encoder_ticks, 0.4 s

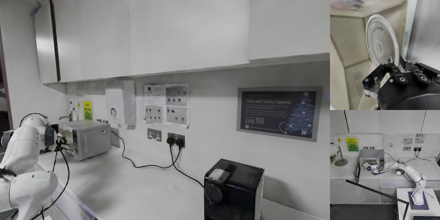R joints 67 54 3 -60 -66 128 9, 766 -442 66, 15 -80 -58, -4 58 -81, 26. Camera -760 80 555, 63 -77 -13, -78 -63 -1
2810,2664,2085,1368,1296,3501,2148,26

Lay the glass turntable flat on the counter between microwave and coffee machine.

2809,2662,2085,1364,1295,3503,2150,0
